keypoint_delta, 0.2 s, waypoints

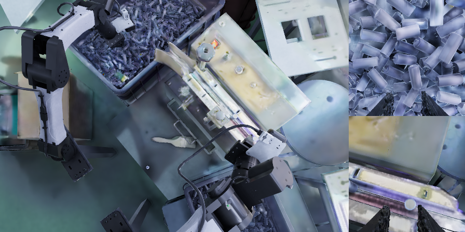R 213 626 30, 41 69 60, 83 0 -56, 28. L -227 903 454, 20 98 5, 56 -7 -83, 28. Camera 953, 0 99 16, 100 0 0

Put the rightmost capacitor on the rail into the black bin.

R514533511497503499504503493 L531424437506501517500496524
